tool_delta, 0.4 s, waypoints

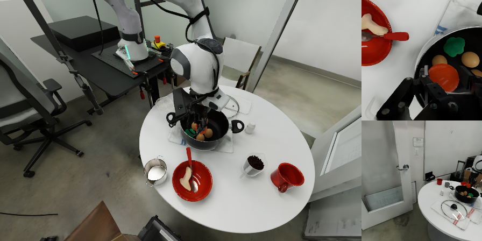R 79 479 388, -1 100 1, -12 -1 99, 50. Camera 631, 1 75 66, 100 -1 0

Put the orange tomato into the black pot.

R414574491502500477460
